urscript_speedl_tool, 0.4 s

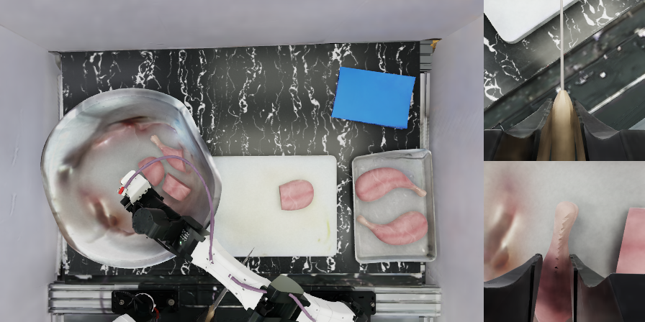R -317 790 -113, -79 44 43, 59 39 71, 29. L -92 747 -430, 42 64 64, 84 0 -55, 20. Camera 852, -1 100 -2, 100 1 0

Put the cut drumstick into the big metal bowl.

speedl(in_tool([0.002, -0.001, 0.001, 0.00, 0.00, 0.00]), a=5) # right
rq_move(255) # right
speedl(in_tool([0.000, 0.000, 0.000, 0.00, 0.00, 0.00]), a=5) # left
rq_move(255) # left
